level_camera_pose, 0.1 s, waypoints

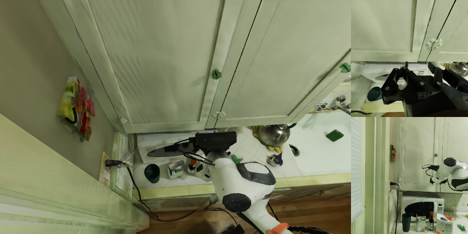R 138 649 359, -6 50 86, 100 0 7, 71. Camera 1088, 1 82 57, 100 -1 0
R534662340494550586600500507071

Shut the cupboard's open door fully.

done
